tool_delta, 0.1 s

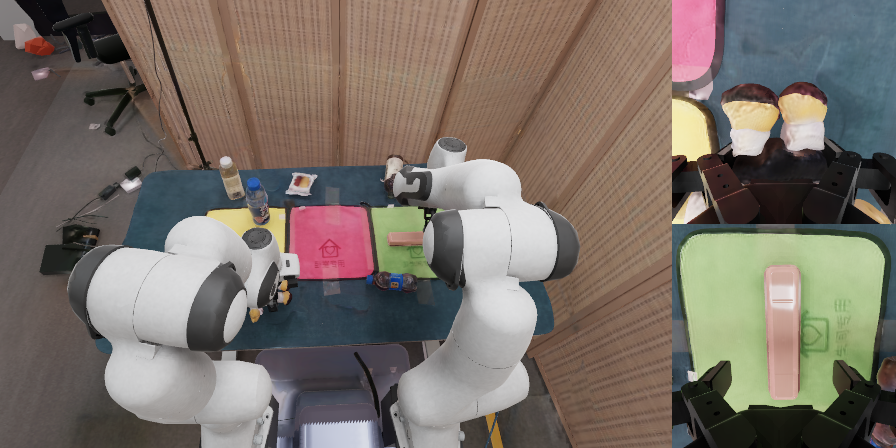R 304 990 677, 0 100 0, 4 0 -100, 85. L -164 1065 445, 0 100 0, 15 0 -99, 55. Camera 1120, 2 83 55, 100 -2 0

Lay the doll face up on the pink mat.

R500500500500500500501 L495507496501500499460
